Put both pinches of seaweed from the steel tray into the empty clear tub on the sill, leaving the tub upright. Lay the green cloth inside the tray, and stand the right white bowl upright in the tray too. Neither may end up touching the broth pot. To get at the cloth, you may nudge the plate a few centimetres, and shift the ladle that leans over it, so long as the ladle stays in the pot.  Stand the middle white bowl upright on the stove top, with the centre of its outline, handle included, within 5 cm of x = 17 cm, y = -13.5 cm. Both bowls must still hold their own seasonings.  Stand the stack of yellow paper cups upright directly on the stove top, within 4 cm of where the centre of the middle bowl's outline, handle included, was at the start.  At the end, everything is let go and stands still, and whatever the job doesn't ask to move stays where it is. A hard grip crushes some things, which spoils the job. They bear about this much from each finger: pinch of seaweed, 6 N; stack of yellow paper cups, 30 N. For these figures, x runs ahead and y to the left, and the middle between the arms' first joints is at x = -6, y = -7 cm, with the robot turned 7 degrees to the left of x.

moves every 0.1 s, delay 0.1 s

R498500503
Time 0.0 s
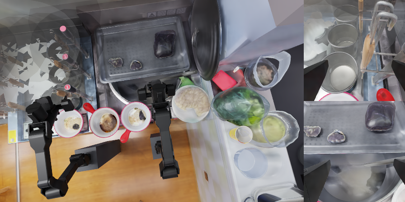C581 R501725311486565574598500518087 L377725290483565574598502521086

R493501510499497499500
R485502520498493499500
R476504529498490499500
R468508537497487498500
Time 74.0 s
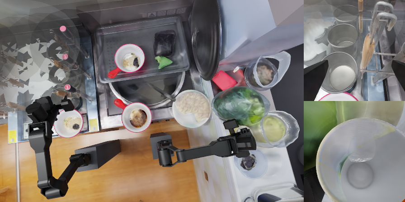C581 R616733248568569525534501406078 L377725290483565574598501521086

R500500500500500500494
R500500499500500500495
R500499500500500500495
R498492499500500500507
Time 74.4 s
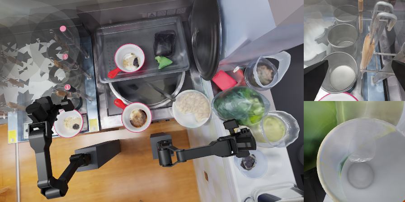C581 R616733248568569525534501406076 L377725290483565574598501521086

R495481498
R483470499500499499500
R471463501501498498500
R462462502501497497500
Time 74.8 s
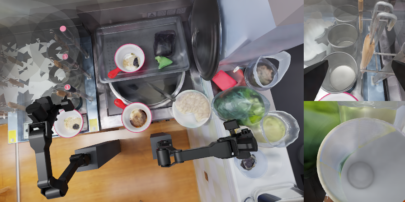C581 R612724247569568525534501406076 L377725290483565574598501521086

R459464503501497496500
R458465504502497496500
R458464503502497496500
R457464503502497496500
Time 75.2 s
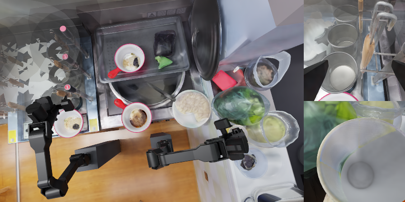C581 R596709249571564530538501408076 L377725290483565574598501521086

R457466503501497497500
R459466503501498497500
R460467503501498497500
R469474502502498497500
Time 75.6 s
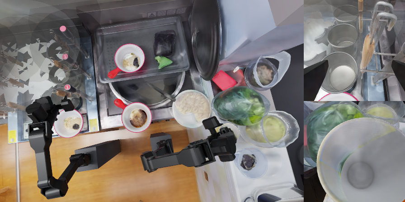C581 R580695250573560534542500409076 L377725290483565574598501521086

R478482501501498498500
R490492500
R496497501
hold
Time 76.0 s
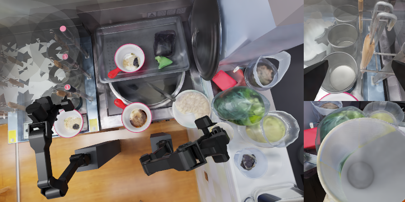C581 R572689251573558535544500410076 L377725290483565574598501521086

hold
hold
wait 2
R500500501
R500501506500498500500
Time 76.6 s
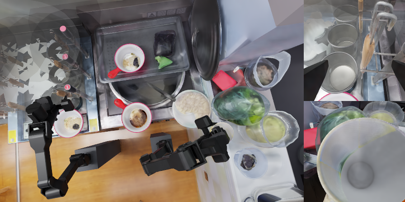C581 R572689251573558535544500410076 L377725290483565574598501521086

R500503513500494500500
R500506521500491500500
R499507529500489501500
R496509535499487501500
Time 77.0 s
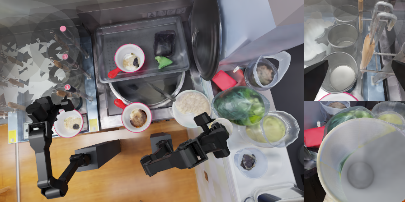C581 R572690257570558542551500414076 L377725290483565574598501521086

R492511541499484501500
R488513546499482501500
R482514550499480501500
R474516554499478501500
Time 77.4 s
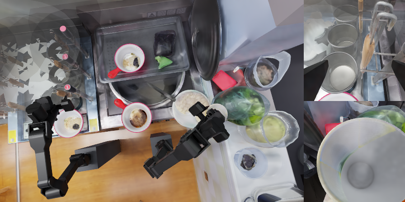C581 R568695273558559556569500428076 L377725290483565574598501521086

R466518556499476501500
R457520557499475501500
R448522556499474501500
R439523553498473501500
